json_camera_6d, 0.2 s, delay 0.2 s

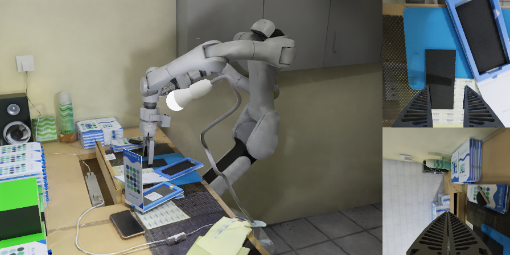R -171 -166 2066, -87 47 -17, 36 82 44, 0. L -199 137 1887, -8 95 31, 37 31 -88, 78. Camera 820, 0 -94 -34
{"right": {"position": [-0.171, -0.166, 2.066], "rotation": [-0.348, -0.321, 0.881, 0.360, 0.822, 0.441], "gripper": 0.000}, "left": {"position": [-0.199, 0.137, 1.887], "rotation": [0.927, -0.041, 0.372, 0.365, 0.315, -0.876], "gripper": 0.078}}

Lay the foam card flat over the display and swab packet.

{"right": {"position": [-0.171, -0.166, 2.066], "rotation": [-0.349, -0.321, 0.881, 0.359, 0.822, 0.442], "gripper": 0.000}, "left": {"position": [-0.201, 0.141, 1.903], "rotation": [0.934, -0.044, 0.354, 0.348, 0.325, -0.879], "gripper": 0.078}}
